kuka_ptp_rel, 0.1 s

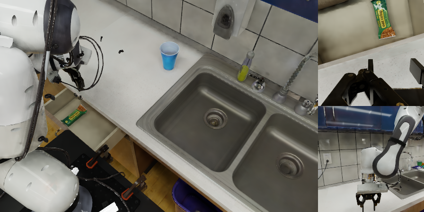R joints 9 20 33 -138 -16 155 68, 347 359 257, -3 6 -100, 27 96 5, 60. Camera 37 -351 1098, 44 36 -83, 63 -78 0

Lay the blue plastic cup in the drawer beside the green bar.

PTP_REL {A1 -1.76, A2 0.05, A3 0.49, A4 0.81, A5 1.86, A6 -1.32, A7 -1.77}
